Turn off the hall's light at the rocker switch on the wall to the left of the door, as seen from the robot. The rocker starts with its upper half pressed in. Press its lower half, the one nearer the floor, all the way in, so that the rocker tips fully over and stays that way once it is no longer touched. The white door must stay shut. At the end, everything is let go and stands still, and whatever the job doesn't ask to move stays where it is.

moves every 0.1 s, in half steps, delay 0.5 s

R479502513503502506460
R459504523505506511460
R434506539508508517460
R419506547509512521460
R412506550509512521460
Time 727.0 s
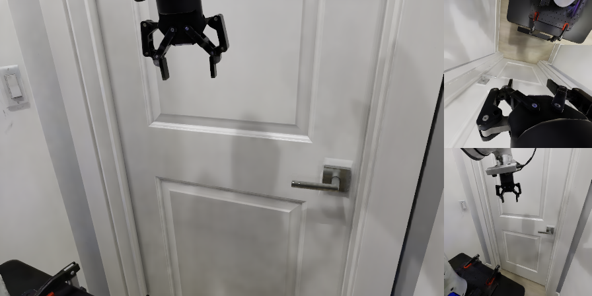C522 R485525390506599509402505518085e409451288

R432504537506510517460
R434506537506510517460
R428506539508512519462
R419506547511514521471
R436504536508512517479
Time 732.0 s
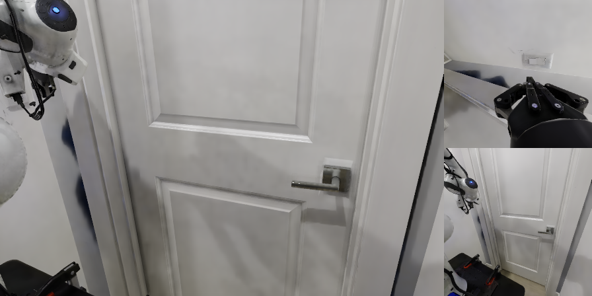C522 R371535456439548563467412535000e415447317

R494496515
R498496514
R500496512
R500496512
R500496512
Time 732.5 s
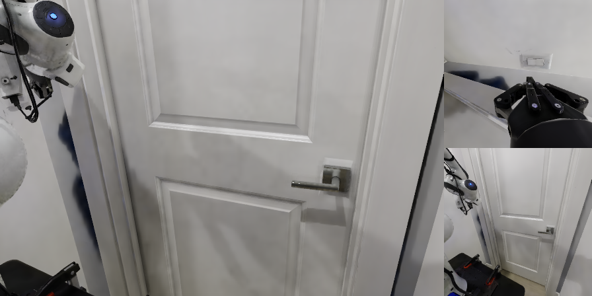C522 R369535457439546564470411535000e414447319

R499496510
R499498508
R501500504
hold
hold
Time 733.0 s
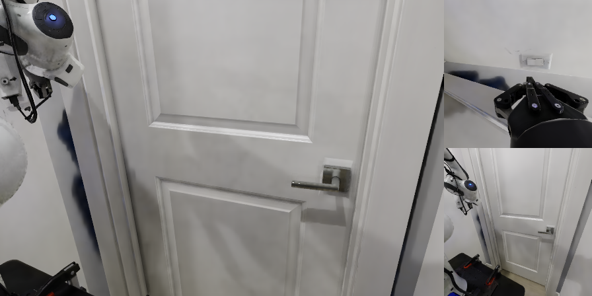C522 R369535458439545565470411534000e414447320

hold
hold
hold
R480512515
R457526530
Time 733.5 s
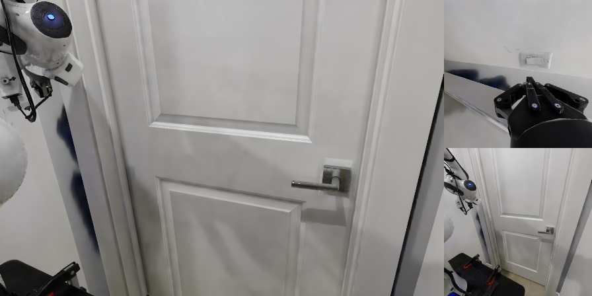C522 R369535459440545566470411534000e414447321

R456530532500500498500
R445538541
R444540548
R457528542
R459524542
R460520537
R464514533
R465510529
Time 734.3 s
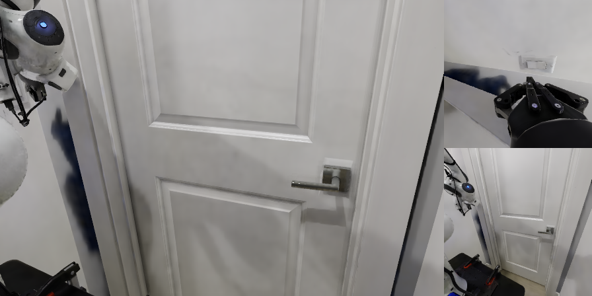C522 R362539463440545566470411533000e411448327

R471508526
R475504523
R482502518
R486500514
R489500511
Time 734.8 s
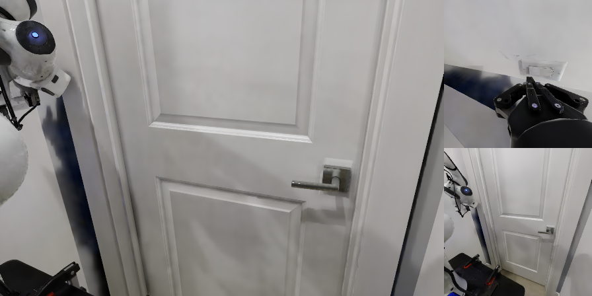C522 R353543468440546566469411534000e408451336

R489498511
R489498509
R487498510
R487498510
R487498510
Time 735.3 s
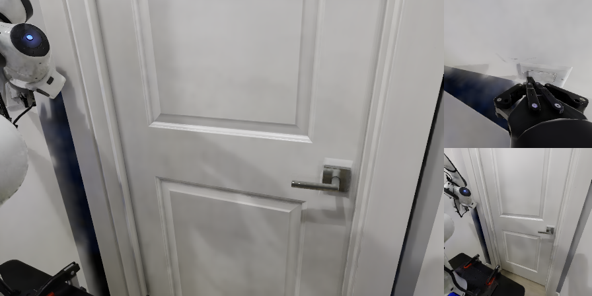C522 R349544471440546566469411534000e406452339

R491498507
R493498507
R493496505
R493496505
R493496505
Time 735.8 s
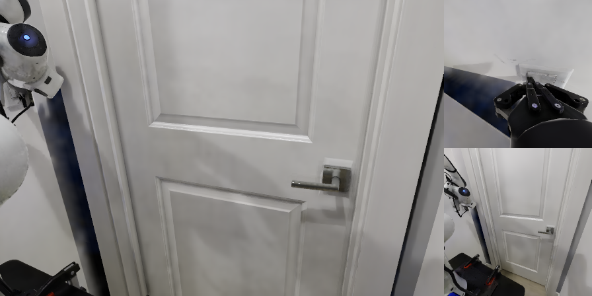C522 R347544472441546566469411534000e405453340

R491496505
R490496503
R490496503
R490496503
R490496503
R490496503
R490496503
R509494495
R529492488
R543488476500500502540
R554484469500500502540
R561482460500498502540
R561484454500498502540
R550486453498496502540
R544490452498496502540
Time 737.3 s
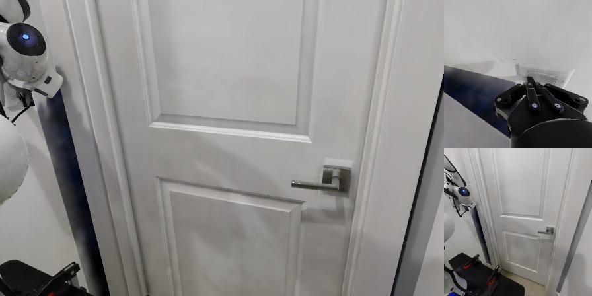C522 R347544473441546566469411534002e405453341

R541492454499496504540
R539492455497498504540
R539492457497498504532
R537492459497496504524
R535494461497496504516
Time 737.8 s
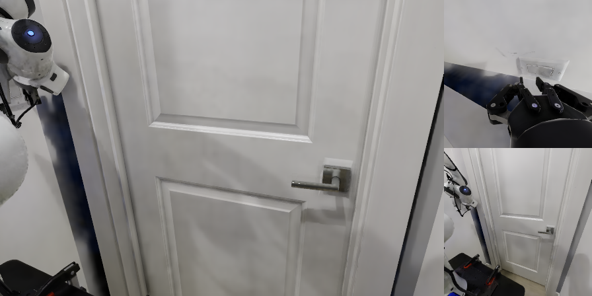C522 R353542471442546568468411533041e407451337

R535494461497498504508
R532498464497498504500
R528498466497498504500
R524498469497498504500
R524498471497498504500
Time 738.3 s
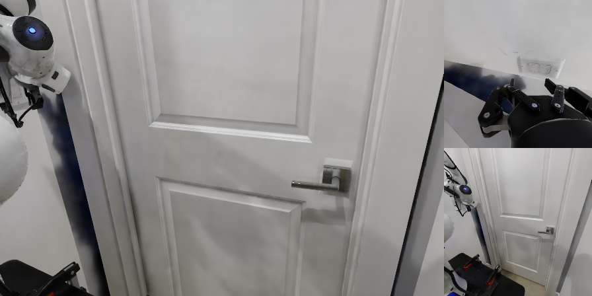C522 R356541469442546568468411533082e408450334

R525500473497498504500
R525500473497498504500
R523500473497498504500
R515502478
R506504485
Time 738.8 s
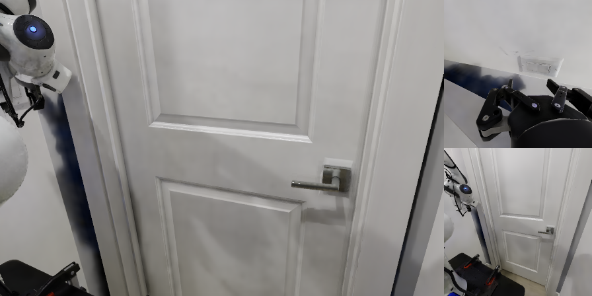C522 R357541468442546568468411533086e409450332

R501504492
R498504500
R497502504
R497502506
R497502506
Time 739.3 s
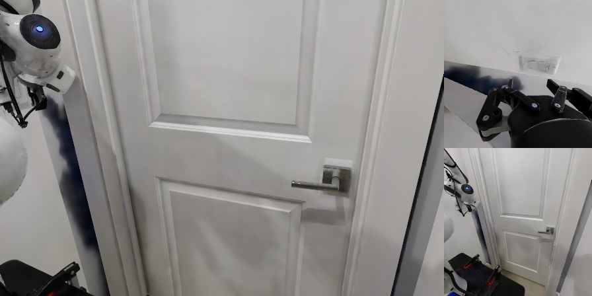C522 R360540465441545567469411533086e410449330

R497502506
R497502506
R497502506
R497502506
R497502506
R499502506
R499502504
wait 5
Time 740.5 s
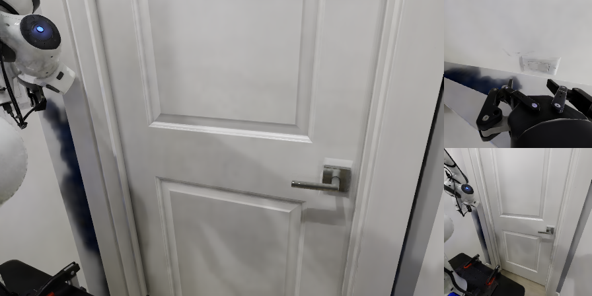C522 R360540464440545566469411534086e411449329

hold
hold
hold
hold
hold
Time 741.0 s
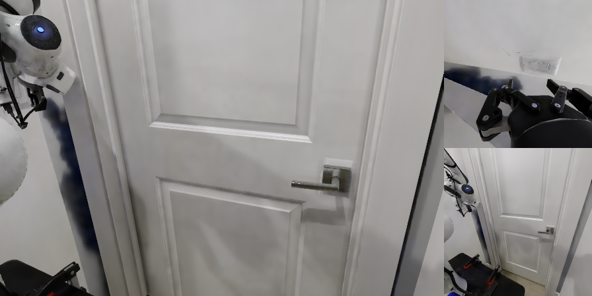C522 R360540464440546566469411534086e410449329

done
